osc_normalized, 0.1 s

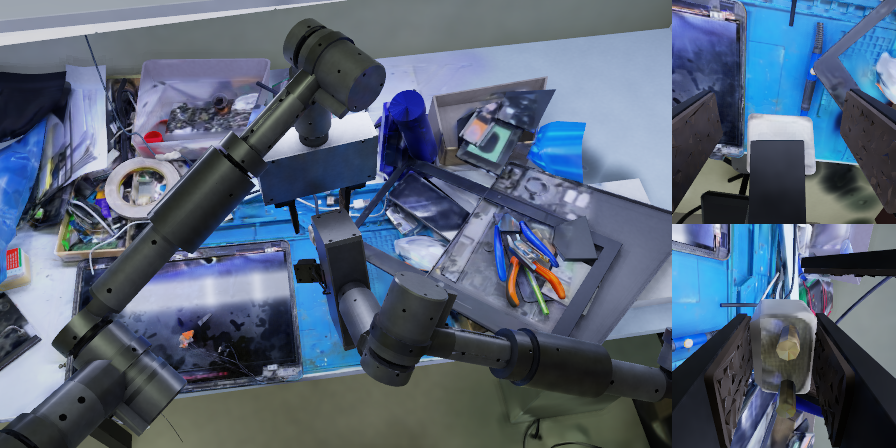R 461 18 144, 81 11 -58, 57 8 82, 26. L 493 21 153, -9 -1 -100, 14 -99 -1, 62. Camera 39 61 912, 50 -7 -86, -14 -99 0

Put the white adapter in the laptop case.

[0.000, 0.000, 0.000, 0.000, 0.000, 0.000, 1.00, 0.012, 0.002, 0.003, -0.002, -0.006, 0.000, -0.61]
